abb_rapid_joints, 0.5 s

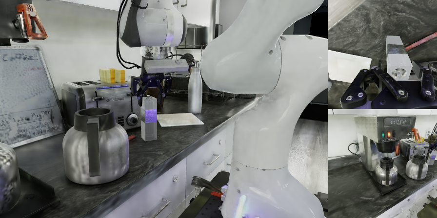R joints -57 -22 39 -158 22 153 -6, 407 -167 134, 21 -14 -97, 53 85 -1, 68. Camera -99 511 313, 54 -81 -23, -83 -55 0
MoveAbsJ [-56.5,-22.3,39.1,-157.7,22.5,152.6,-6.5], vmax, fine, tool0;
g_MoveTo 68.4;

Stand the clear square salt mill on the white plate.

MoveAbsJ [-57.0,-20.1,39.6,-157.6,22.2,154.8,-6.2], vmax, fine, tool0;
g_MoveTo 6.5;
